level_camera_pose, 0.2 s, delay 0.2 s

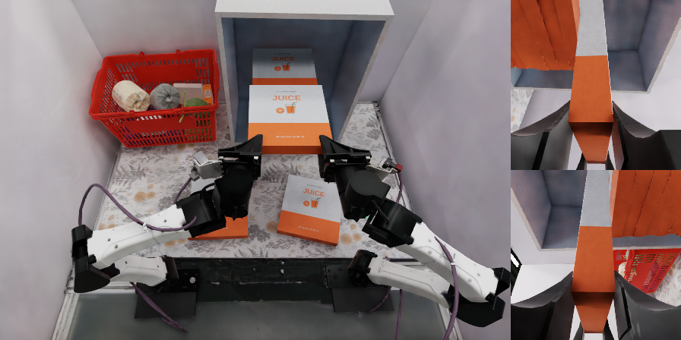R 172 568 418, -4 5 100, 1 100 -5, 35. L 2 569 421, 6 6 100, 1 -100 6, 35. Camera 962, 0 86 52, 100 0 0
R543642355496505600501600495035 L501642355506506600501400506035

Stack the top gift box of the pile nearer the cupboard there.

R544640371498499600501600501000 L504642373509501600499400501000
